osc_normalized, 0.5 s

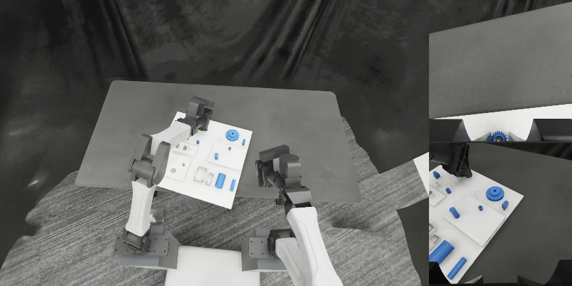R 244 -200 135, 72 26 -64, 34 -94 0, 46. L 535 39 22, 70 -28 -65, -37 -93 0, 24. Camera -92 -14 961, 49 0 -87, 2 -100 1

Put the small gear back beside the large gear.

[-0.003, -0.002, 0.003, -0.005, 0.004, -0.003, -0.27, -0.014, -0.011, 0.211, -0.003, -0.006, -0.010, 1.00]
